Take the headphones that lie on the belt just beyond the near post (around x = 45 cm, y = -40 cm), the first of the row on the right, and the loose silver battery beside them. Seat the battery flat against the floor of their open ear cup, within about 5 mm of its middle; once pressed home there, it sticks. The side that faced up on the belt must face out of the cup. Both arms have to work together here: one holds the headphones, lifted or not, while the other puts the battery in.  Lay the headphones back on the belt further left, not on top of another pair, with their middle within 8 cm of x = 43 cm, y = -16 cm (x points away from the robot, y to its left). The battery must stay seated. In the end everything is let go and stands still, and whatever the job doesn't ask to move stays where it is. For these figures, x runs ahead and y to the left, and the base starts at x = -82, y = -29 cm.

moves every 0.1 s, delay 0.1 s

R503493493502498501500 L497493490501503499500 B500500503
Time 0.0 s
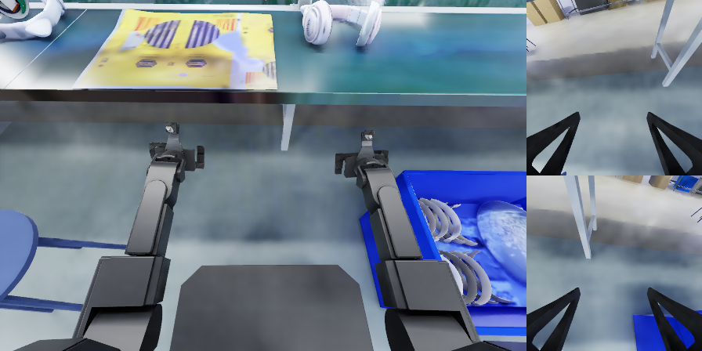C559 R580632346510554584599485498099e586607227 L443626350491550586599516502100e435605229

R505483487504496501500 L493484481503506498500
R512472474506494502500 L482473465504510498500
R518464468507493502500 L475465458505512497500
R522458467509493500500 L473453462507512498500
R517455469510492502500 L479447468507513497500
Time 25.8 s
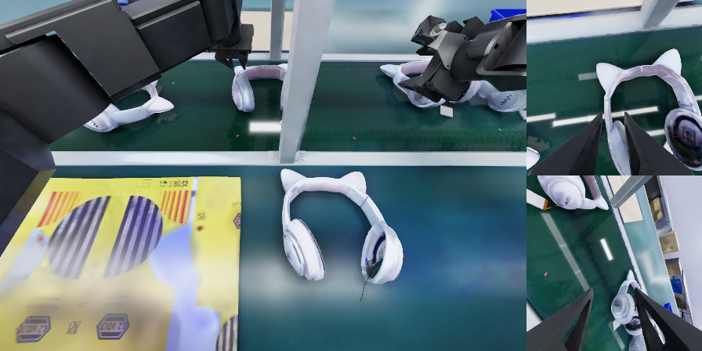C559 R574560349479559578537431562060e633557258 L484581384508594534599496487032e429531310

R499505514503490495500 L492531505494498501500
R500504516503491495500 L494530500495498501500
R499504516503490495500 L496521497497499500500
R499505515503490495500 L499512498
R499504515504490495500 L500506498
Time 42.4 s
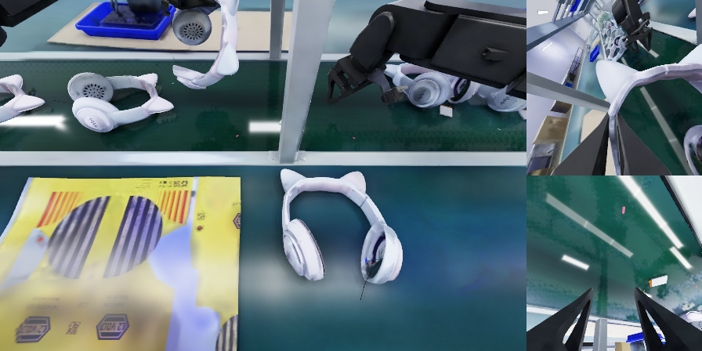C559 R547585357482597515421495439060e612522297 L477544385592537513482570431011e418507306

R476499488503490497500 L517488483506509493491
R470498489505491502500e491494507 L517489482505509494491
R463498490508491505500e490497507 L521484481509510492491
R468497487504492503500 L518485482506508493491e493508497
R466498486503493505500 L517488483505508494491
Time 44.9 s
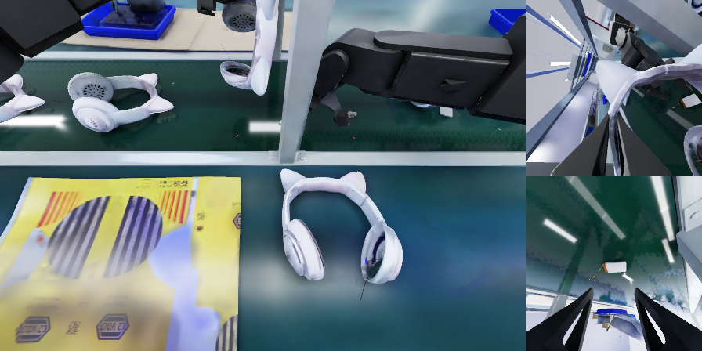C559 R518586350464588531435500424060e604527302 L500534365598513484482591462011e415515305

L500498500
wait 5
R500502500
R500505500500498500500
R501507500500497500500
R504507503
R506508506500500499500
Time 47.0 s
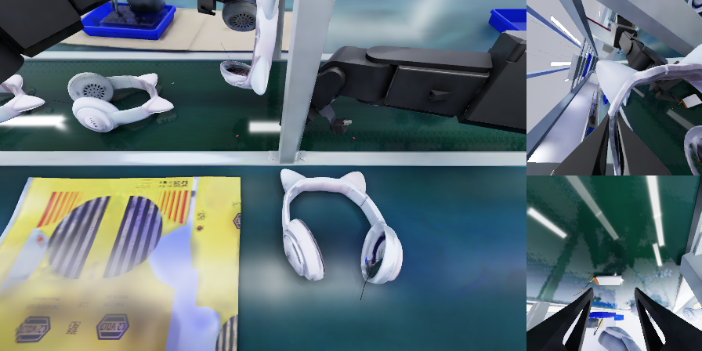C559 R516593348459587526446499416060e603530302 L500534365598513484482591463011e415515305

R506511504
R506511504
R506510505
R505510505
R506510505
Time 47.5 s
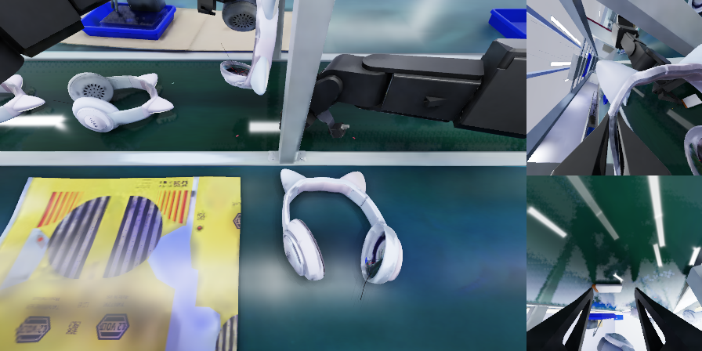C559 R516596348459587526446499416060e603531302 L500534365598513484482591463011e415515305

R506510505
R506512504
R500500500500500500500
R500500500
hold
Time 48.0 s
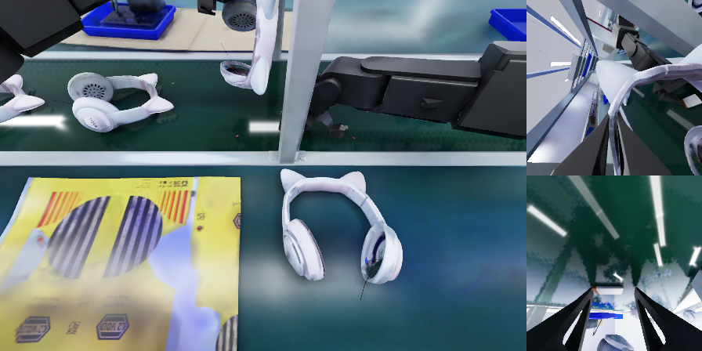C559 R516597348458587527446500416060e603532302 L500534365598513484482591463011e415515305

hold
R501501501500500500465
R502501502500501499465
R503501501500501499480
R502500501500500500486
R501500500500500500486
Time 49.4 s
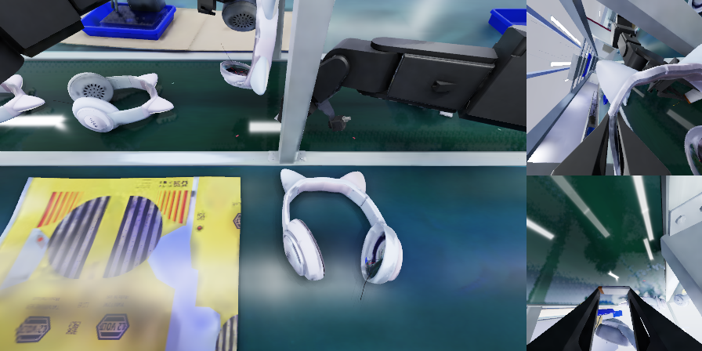C559 R513588347449584516446484417041e604530302 L500534365598513484482591463011e415515305

R502473533490510513490
R498473531490509514490
R493473530491508514490
R493475527490508514490
R495477526489508514490
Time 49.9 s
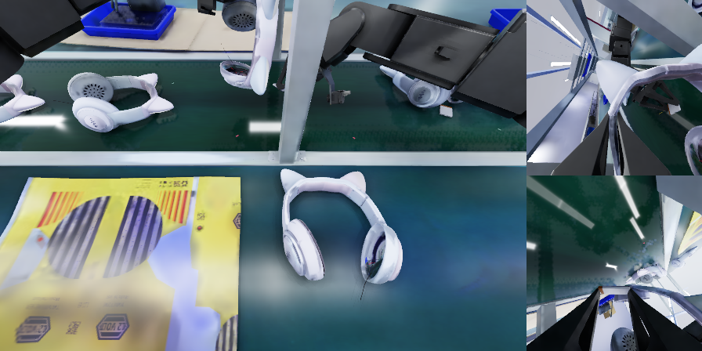C559 R511574360430571508443452433040e602530303 L500534365598513484482591463011e415515305

R496479526489508514490
R496478526489509514490
R498486518494506508490
R501494509499502503490
R502497503
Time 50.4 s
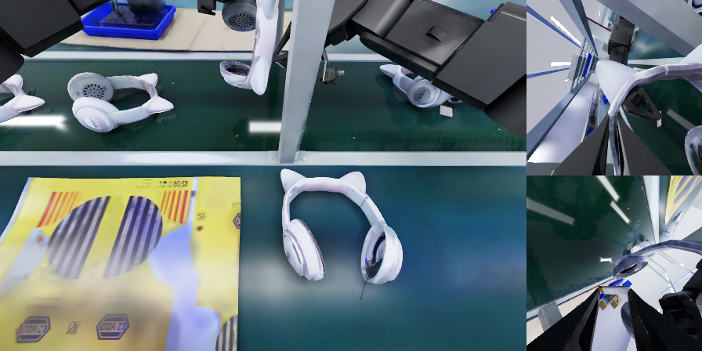C559 R509568368420559505448434446040e597532305 L500534365598513484482591463011e415515305

R501497502
R500496502
R500496502
R500496502
R500498501
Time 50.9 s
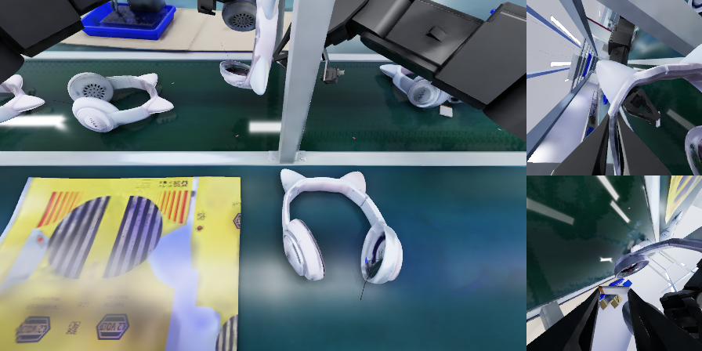C559 R509568368419559506448434446040e597533305 L500534365598513484482591463011e415515305

R500498500
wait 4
R492496500497501501490
R484493499494501502490
R473488498493501503490
R471485499493501504490
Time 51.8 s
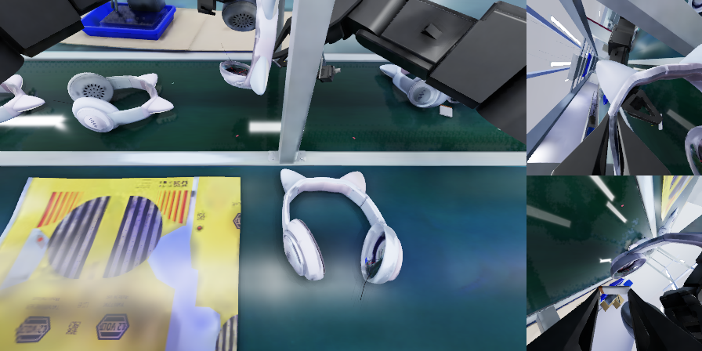C559 R504566368418557502449428454040e594533307 L500534365598513484482591463011e415515305

R476485501495501504490
R483491501497501501490
R488495500498501499490
R489495500
R489495499500500499490
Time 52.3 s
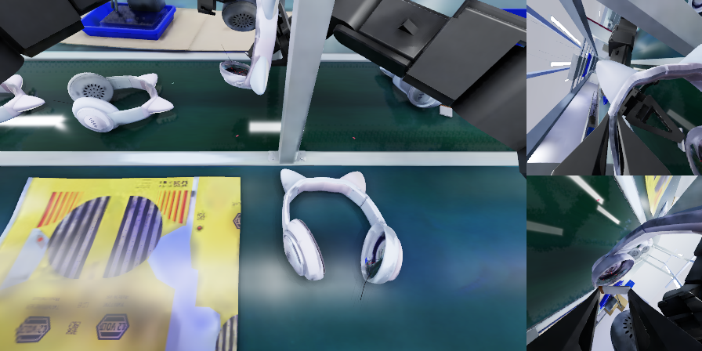C559 R494565366416554498451423460040e588534309 L500534365598513484482591463011e415515305

R492495499
R494496500
R494497501501499499490
R493499500
R494502501500499498490
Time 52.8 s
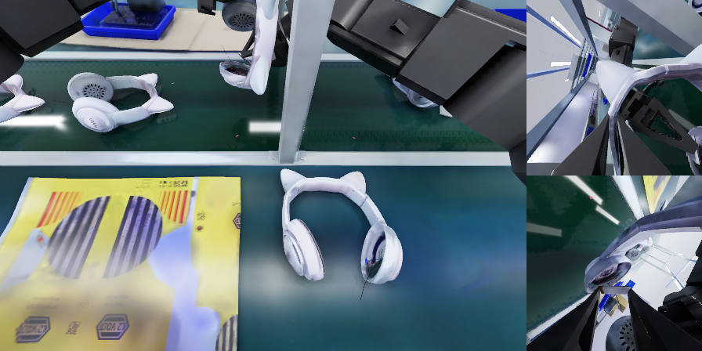C559 R491565365416554497451422461040e586534310 L500534365598513484482591463011e415515305

R497501502
R500500503
R501498502
R502498502
R501498502
R501498502
R501497502
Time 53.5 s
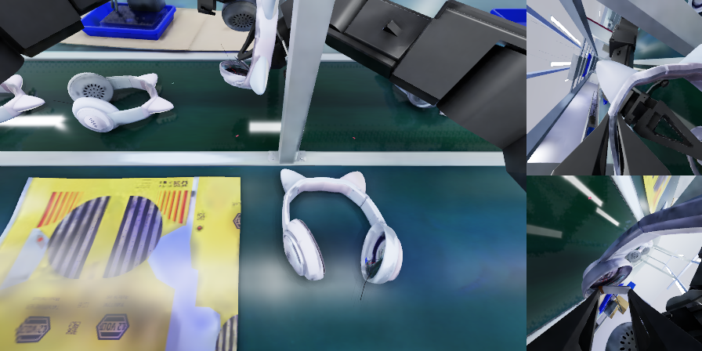C559 R490567365417555496450422461040e584534311 L500534365598513484482591463011e415515305

R501496502
R501495502
R501496502
R501498501
hold
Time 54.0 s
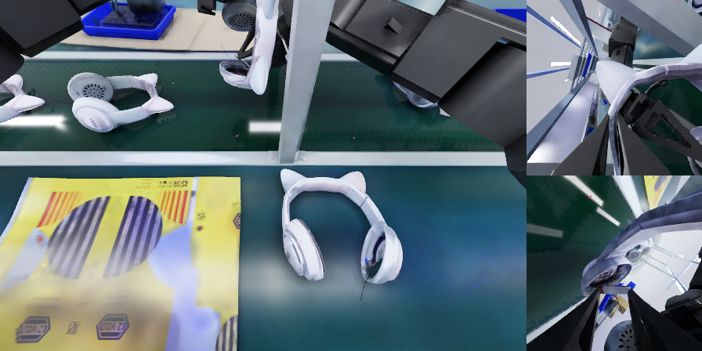C559 R490566366417556497450423461040e583533311 L500534365598513484482591463011e415515305

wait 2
R499500500499500497490
R498500499497500494490
R495498499496500493490
R493497499496499494490
R494499499496499494490
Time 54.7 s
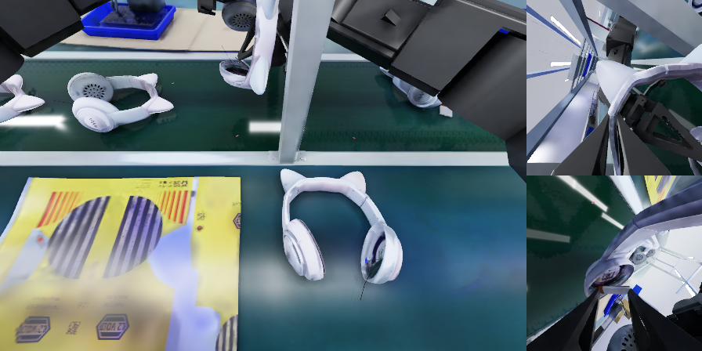C559 R489567365422562494444425465040e582531312 L500534365598513484482591463011e415515305

R497501500496500494490
R498499500498500497490
R498498500
R498499499
R498499499
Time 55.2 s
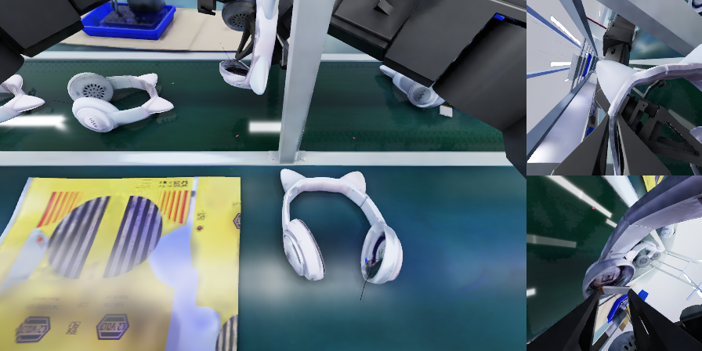C559 R489567365426567491439428467040e578528313 L500534365598513484482591463011e415515305

R498499499
R498499499
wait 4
R500502499
R499505498499501499490
R499507497
R498508496
R498508495498500499490
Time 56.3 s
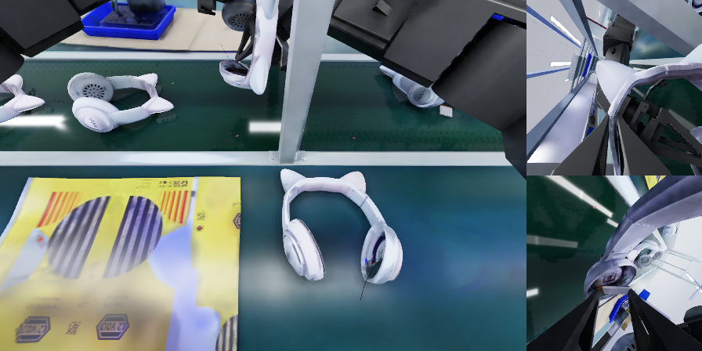C559 R489568366426567492438428469040e578528313 L500534365598513484482591463010e415515305

R498510494
R498507495
R498506495
R498506495
R498506495
R499506495
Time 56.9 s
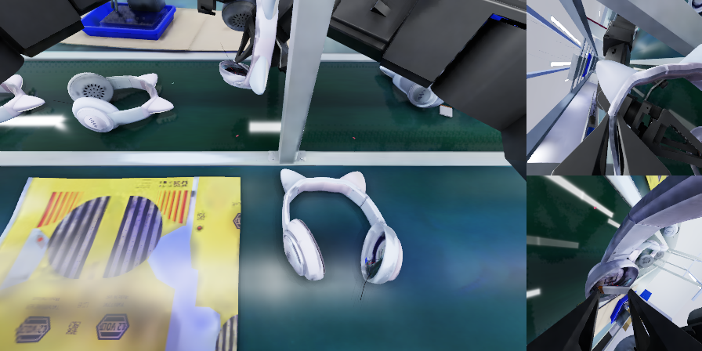C559 R488569365427568492437429470040e578528313 L500534365598513484482591463010e415515305

R499505496
R499502497
R499501498
R499500498
R499500498
R499500498
hold
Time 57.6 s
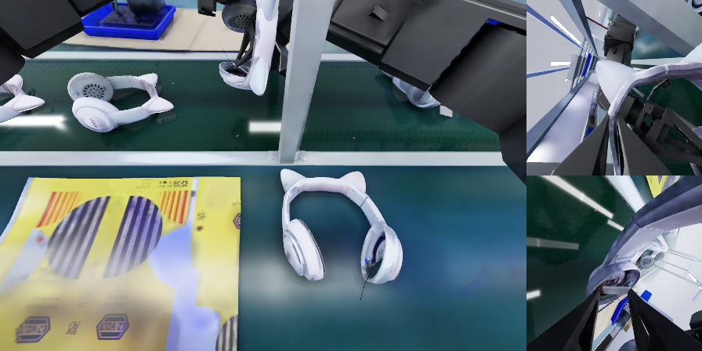C559 R488570365427568491437428470040e578529313 L500535365598513484482591462010e415515305

hold
L500498500
L500498500
L500498500
hold
L500498500
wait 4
L500498500
L500498500
hold
R501499500500500500514
R501499500500500500509
R501499501500500500506 L500498500
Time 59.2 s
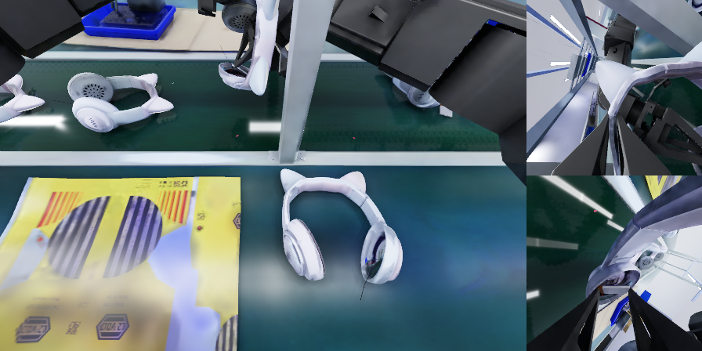C559 R488570364427567491438428469048e578529313 L500535365598513484482591462010e415515305

R502501502 L500497500
R502500502 L500497500
R502500501 L500497500
R507498501500500501500 L500497499
R512496501501499503500 L500497499
R515490504505498507500 L500497500
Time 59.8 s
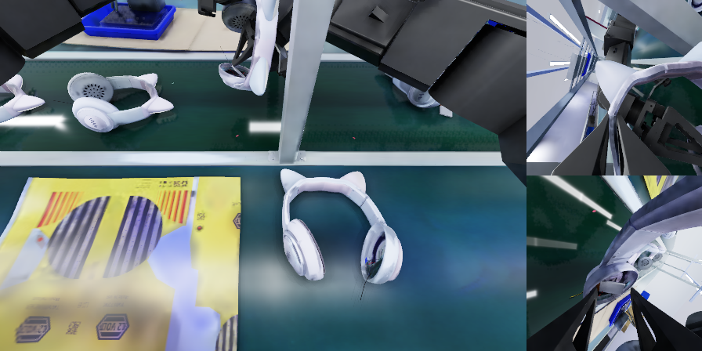C559 R488570364426566490440427467048e579530312 L500535365598513484482591462010e415515305

R519484508508497510500 L501498500
R515486508512497508495
R510489509516497505495
R504490504516495504492
R500489503516494504494
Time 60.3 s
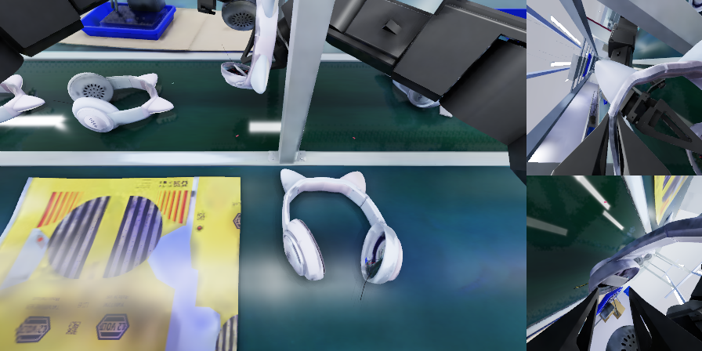C559 R491568366419559496451430447041e584533311 L500534365598513484482591463010e415515305

R501489503517495504492
R503490505517496504495
R503492503516495504491
R500492503516495504494
R500492505516495504491
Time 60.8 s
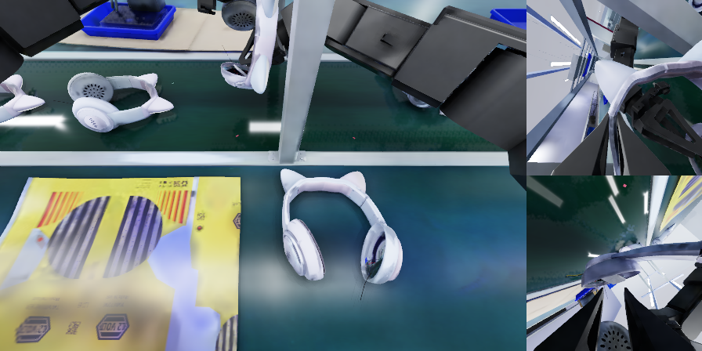C559 R489567366415553503462445426028e585535310 L500534365598513484482591463010e415515305

R500492506516496504494
R501494508516497503491
R500495507516496503494
R501495507509498502500
R504496507
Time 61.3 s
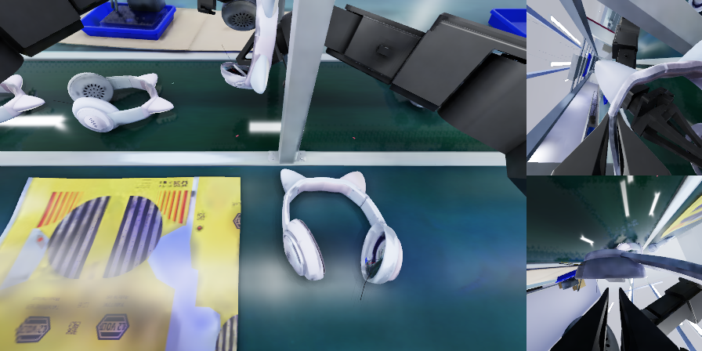C559 R487566366412546509473466410014e585536310 L500534365598513484482591463010e415515305

R502494505
R501494503
R501494503
R501493503
R501494503
R501494503
R500494502
R500495502
R500497501
R500497501
R499497500
R499497500
R499497500
R500497500
R499497500
R499497500
R500497500
R499497500
R500497500
R500497500
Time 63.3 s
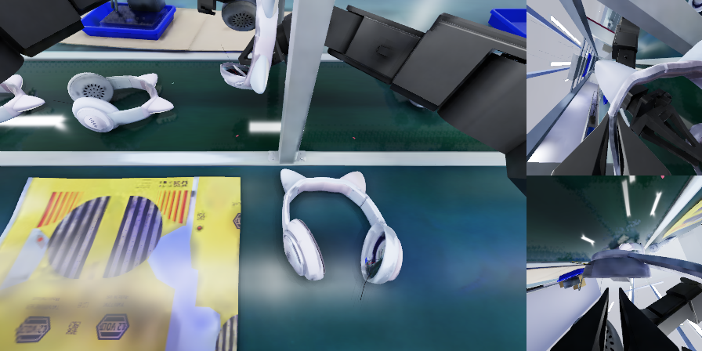C559 R488566367412546510473466410014e585536310 L500534365598513484482591463010e415515305

R499498500
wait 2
R498500498
R496502497500501499500
R494504495
R493505490
R493508490500498499500
R494509491
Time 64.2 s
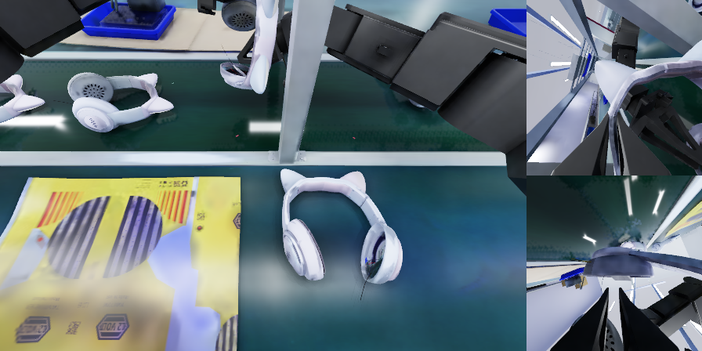C559 R487566367412546512471467410014e585536310 L500534365598513484482591463010e415515305

R494510491
R494513490
R494514489499498499500
R494517489498498499500
R493518488498497499500
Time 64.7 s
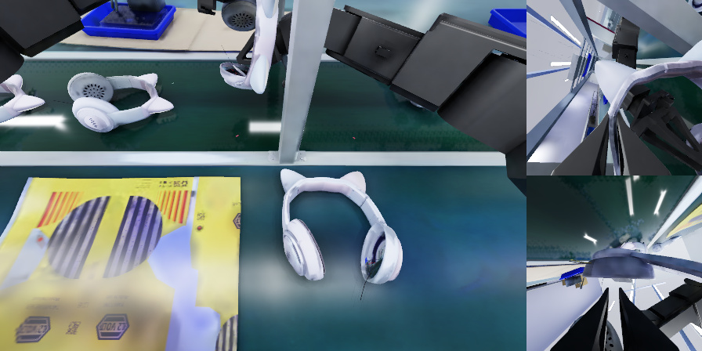C559 R486566367412546513470468410014e584536310 L500534365598513484482591463010e415515305

R494518489498498499500
R495518491
R496519491
R496518490
R496518490
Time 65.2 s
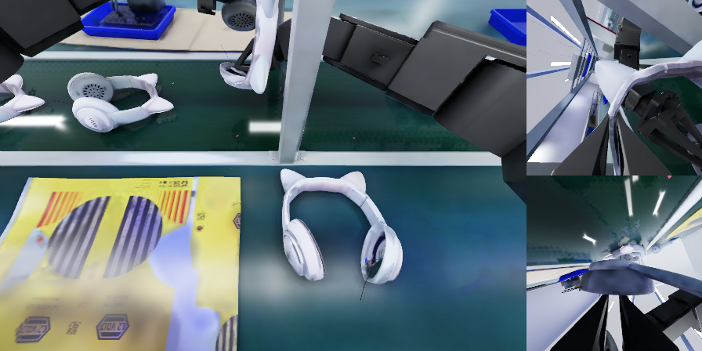C559 R485570366412546512471468410014e584538310 L500534365598513484482591463010e415515305

R495518490
R495519489 L500498500
R495521489498498498500 L500498500
R494522488498498498500
R495521489498498499500 L500497500
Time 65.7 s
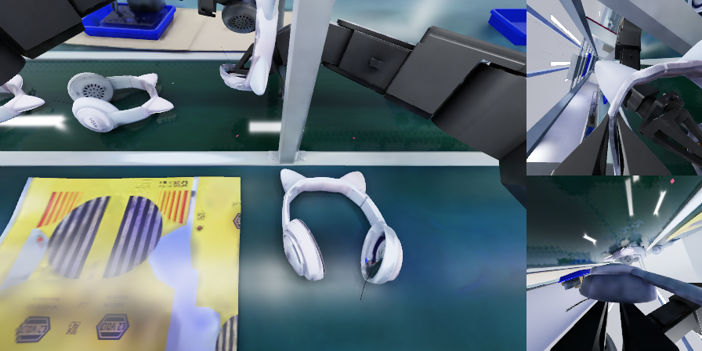C559 R484571366412546512471469410014e584539310 L500535365598513484482591462010e415515305

R496522489497498499500 L500497500
R496525489497499498500 L500497500
R496526489497499498500 L500497500
R496528487497498498500 L500496500
R496530487497498497500 L500495500
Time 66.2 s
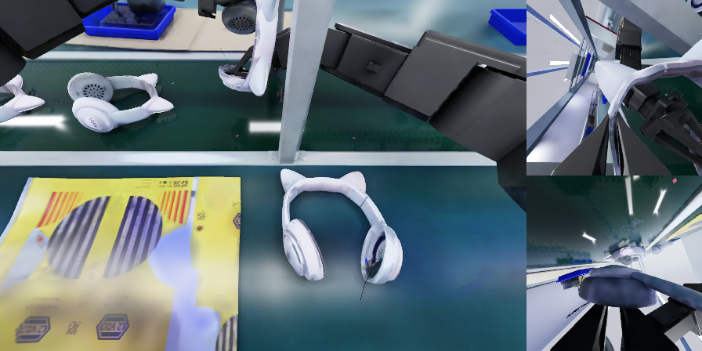C559 R484572365411544513472469409014e583540310 L500536365598513484482591462010e415515305

R496531487496499497500 L500495500
R496533487496499497500 L500495500
R496536486496499497500 L501494500
R496536486496498496500 L501494500
R496538484495498496500 L502494500
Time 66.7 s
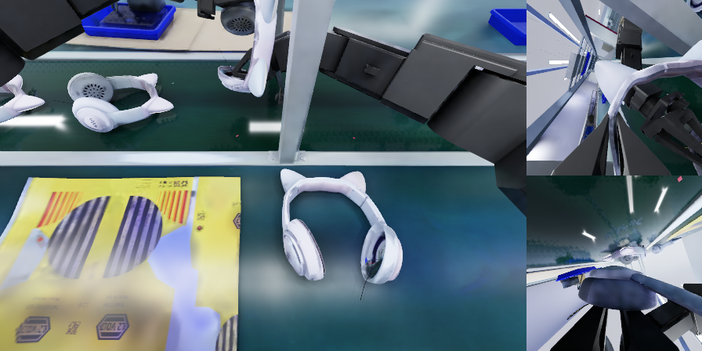C559 R483573365411543513472470409014e583540309 L499536365598514485481590461010e415515305

R496541484495499496500 L502493500
R496542484495499495500 L502493499
R500500500500500500500 L502493499
R500500500 L502493499
R500504499 L502494499
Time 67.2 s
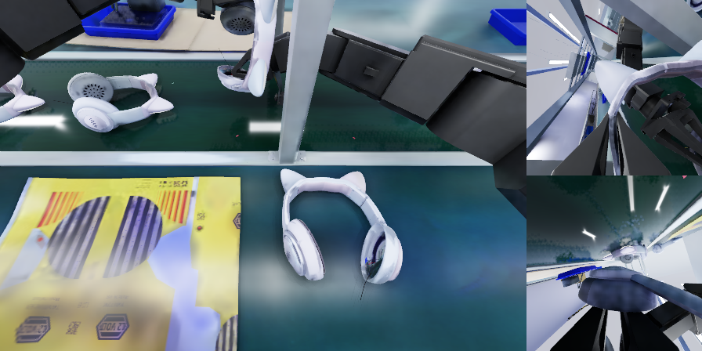C559 R483572366410541515472471409014e583541309 L499535366598513485482591462010e415515305

R500511497 L502500498
R505505498498500498500 L502504498
R511496499 L502504498
R521489503498498495500 L501504499
R531484506498496493500 L500505500
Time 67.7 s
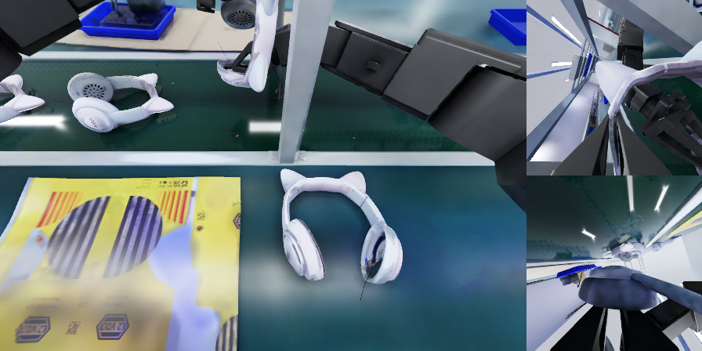C559 R484569365411544511474470408014e583537310 L500532365598512484483592463010e415514305

R539478515498495489500 L497507501
R545480522497495486500 L496508502
R532490521499500491500 L496507502
R515500514500504497500 L496507502
R505508501 L497505501
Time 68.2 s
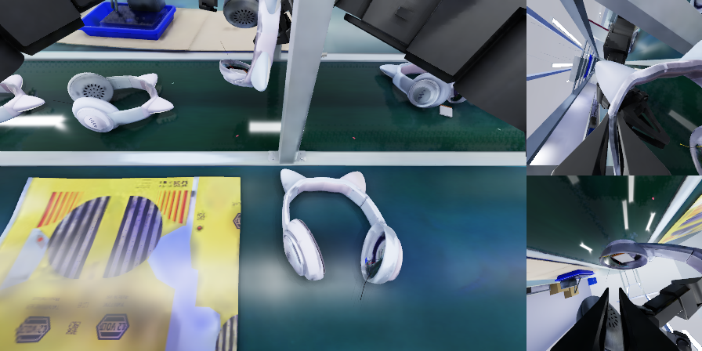C559 R497558370417556503478472407014e584527311 L501532365598512484483591463010e416514305

R503509499 L498503501
R503509499 L498503501
R504508499 L498502501
R503508499
R502507499
R502505499
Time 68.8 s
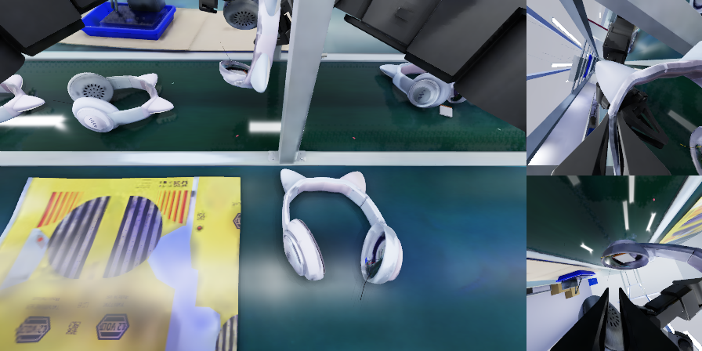C559 R497560370417556503477471407014e584527311 L500533365598512484483591463010e416515305

R502502500
hold
hold
hold
hold
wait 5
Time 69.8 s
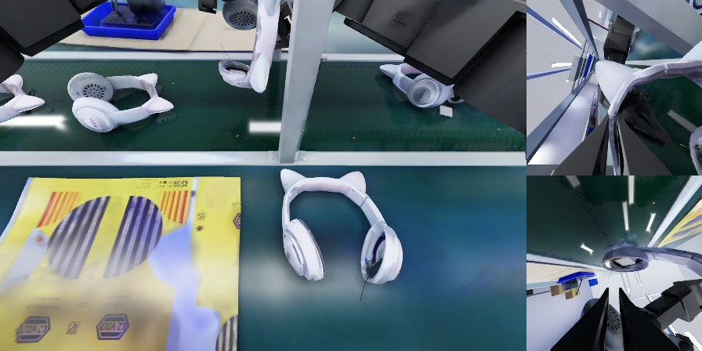C559 R497561370418557503477471407014e586527311 L500533365598512484483591463010e415515305

hold
R515500502
R529501504
R537503508
R539497507499503501500 L496498503498498500491
R536491501 L491498506496495501491
R533488499 L489496507497494501491
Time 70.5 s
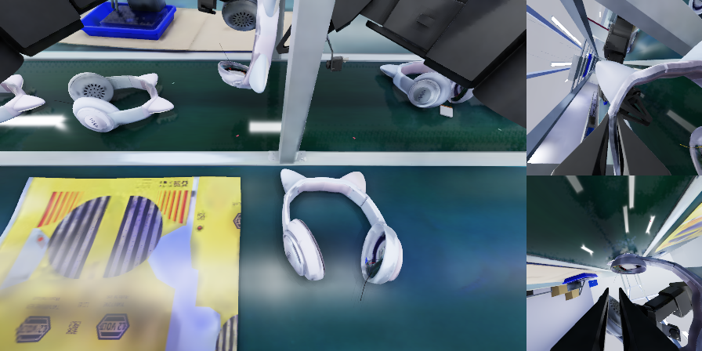C559 R511562371418558503477472407014e592527308 L500534365598513485482590461010e415515305

R530484495 L485493509495492500491
R527480492 L484492511493491500491
R525479492 L483491512494491501491
R514483496 L482489513493489501491
R501486498 L479489515492486501491
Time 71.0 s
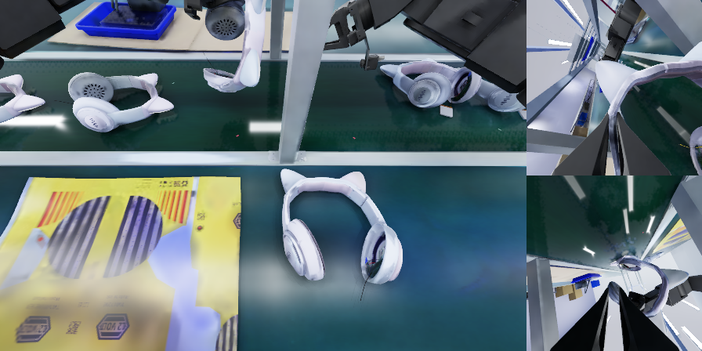C559 R529560369419558504474470408014e603526303 L491537370599517500486582445010e410514302

R492486498501498502500 L479491514491485501491
R492486499 L482494511491486501491
R492487499502498501500 L486498507491486500491
R492487499 L489502505491487500491
R494488499 L491507501490488501491
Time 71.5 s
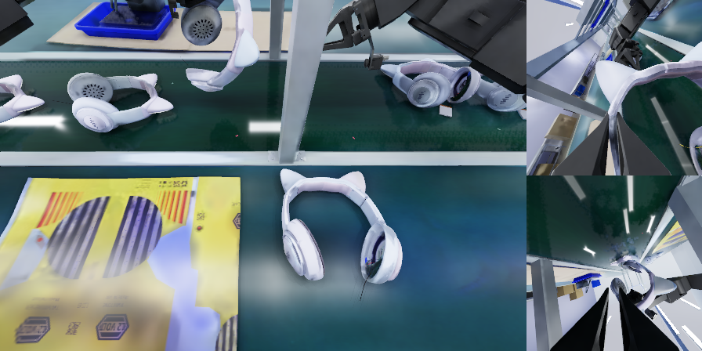C559 R529559369419558503475470408014e604526303 L481538377595523523500571430010e404514298

R496491500 L492509502489487501491
R497495500 L493506501490488500491
R497497500 L492505501491488501491
R497497500 L492506502491488501491
R497498500 L493506502490488501491e492512494
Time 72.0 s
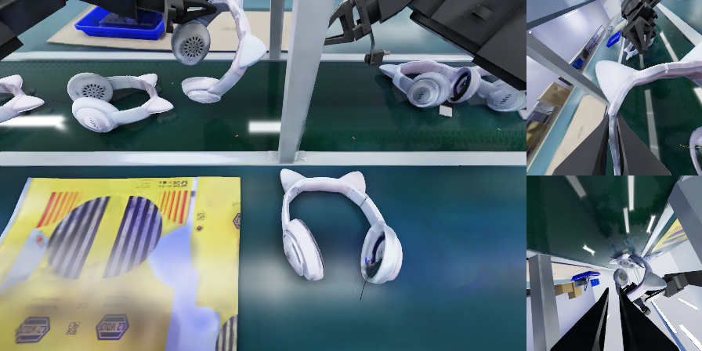C559 R528557369418558503476471407014e604525303 L475546379585534541518555418010e399519294

R497499499 L493507502490487501491e494512494
R498499500 L494506501490487499491
L492507501490488501491
L492507502491488501491
L493508502490488501491
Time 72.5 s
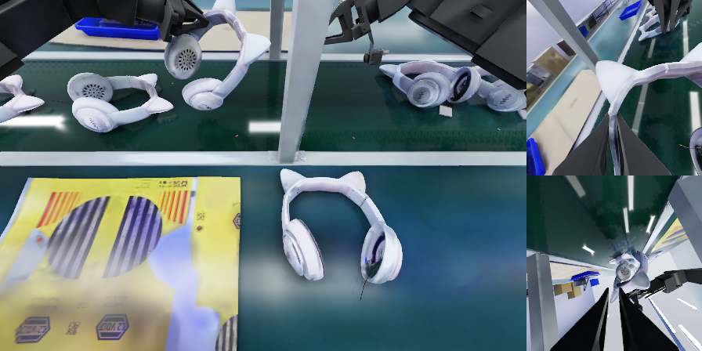C559 R528557369418557503477471407014e603525303 L468553382568548555541538417010e396523292

L494511500489488501491
L493511502490487502491
L494511501490488502491
L495511500489488501491
L495512500489488502491
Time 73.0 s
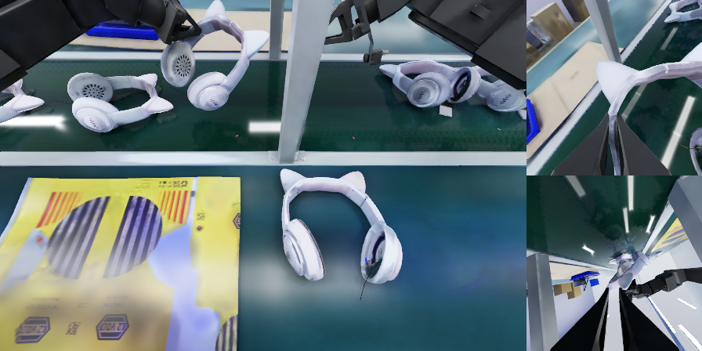C559 R528557369418557503477471407014e603525303 L461560385550562560562523425010e396525291

L496513501489489502491
L497512501489489501491
L499513503489488502491
L499513503489488502491e511508509
L499513503489488501491e512508509
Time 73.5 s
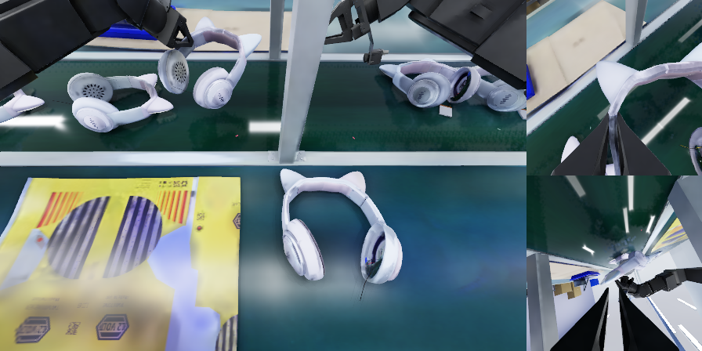C559 R528557369418557503477471407014e603525303 L455567385533575557577514437010e397526292

L497512505489487500491
L494509507489486500491
L494507508490486501491
L495507507490487501491
L496506507490487501491
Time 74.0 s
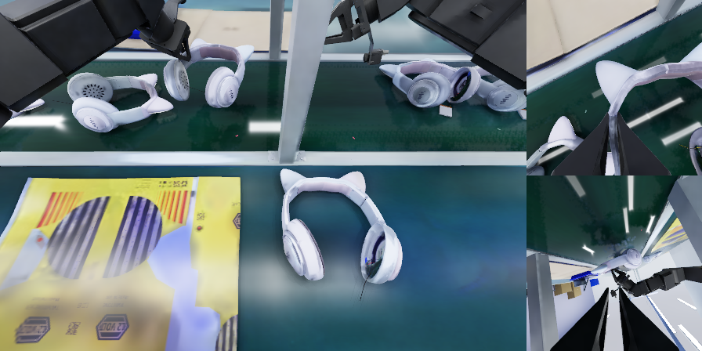C559 R528557369418557503477471407014e603525303 L450577386516588544591504459010e404529297

L495510507490486502491
L497514507490487502491
L501508505494493501491
L503507504496495500491
L503508502496495500491
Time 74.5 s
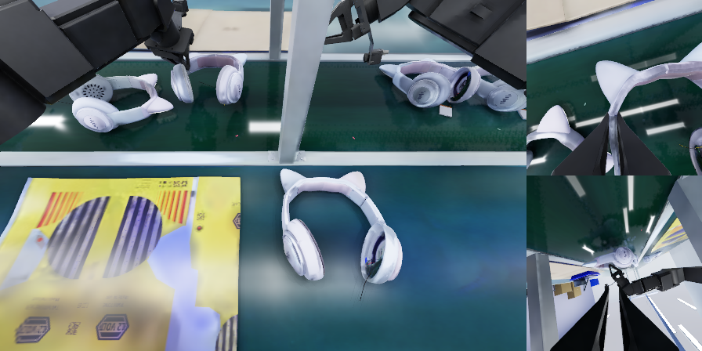C559 R528557369418557503477471407014e603525303 L446584388505594533597503477010e411529302

L504510502496496500491
L507509501497497500491
L506508500497497500491
L505507499
L505506500
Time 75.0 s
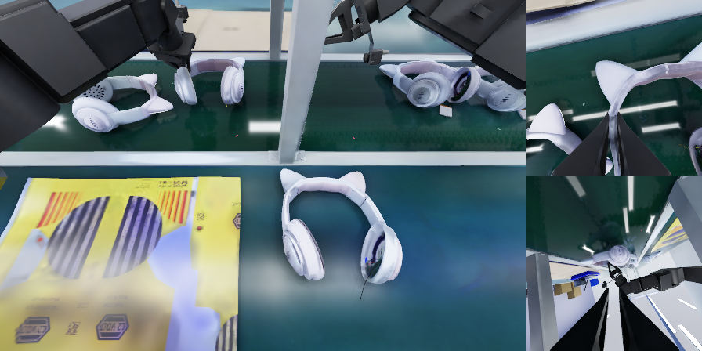C559 R528557369418557503477471407014e603525303 L446588389502596529598503482010e414530303

L505506500
L505507500
L506507500
L506504500
L507500500
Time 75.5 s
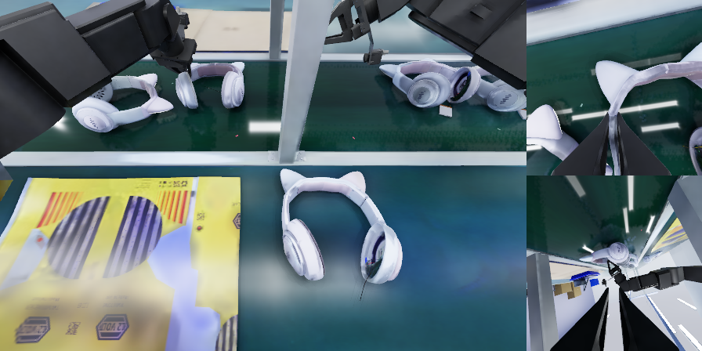C559 R528557369418557503477471407014e603525303 L445591388502596528599503483010e414532304

L506499501
L507499501
L506499501
L506498501
L505498500
L503499500
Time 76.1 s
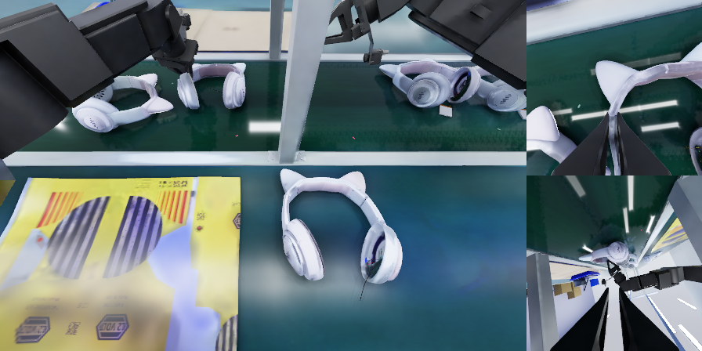C559 R528557369418557503477471407014e603525303 L447591389502596528598503483010e415532304

hold
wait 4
L500499500500499500523
L500499500500499500523
L501499500500500500518
hold
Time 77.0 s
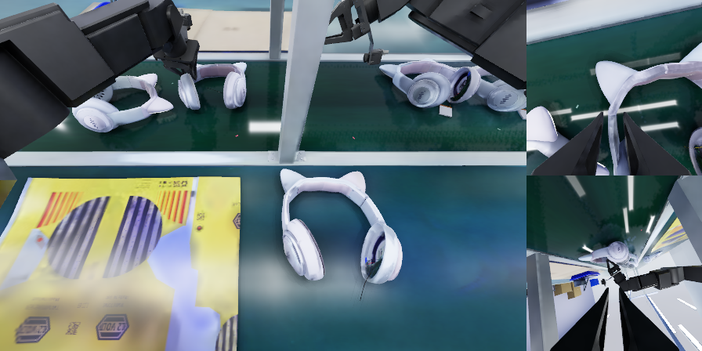C559 R528557369418557503477471407014e603525303 L447591389502596528598503483031e415532304

hold
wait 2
L500490499
L500482499
L499466498505500499500
L499453497510501498500
